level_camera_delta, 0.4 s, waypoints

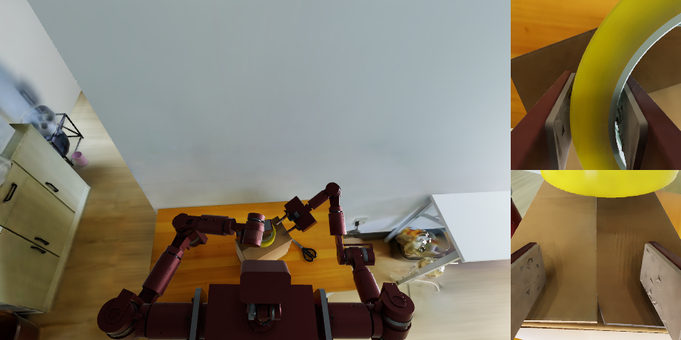R 153 1141 474, -76 47 -46, -52 0 86, 51. L 19 1105 426, -2 98 17, 98 -1 20, 19. Camera 1378, 2 82 57, 100 -3 0

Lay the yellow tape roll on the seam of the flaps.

R500500500500500500499 L510501493500503502481
